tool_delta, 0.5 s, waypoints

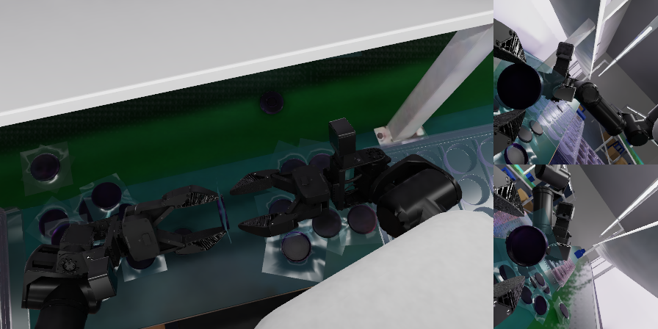R -22 710 144, -97 0 -23, -20 54 82, 80. L -44 710 137, 97 0 23, 17 67 -72, 61. Camera 888, 0 95 30, 100 0 0

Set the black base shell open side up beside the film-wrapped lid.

R499499519500500500470 L500500500500500500488
